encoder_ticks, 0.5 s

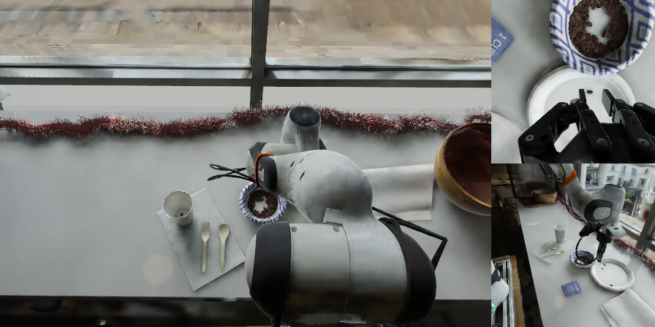R joints -16 12 8 -133 -5 145 46, 520 -65 79, -1 -1 -100, 74 67 -1, 30. Camera 82 81 1039, 46 -1 -89, -2 -100 0
1869,2184,2144,540,1995,3702,2567,30

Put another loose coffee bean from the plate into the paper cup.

1863,2303,2128,590,1983,3777,2582,30
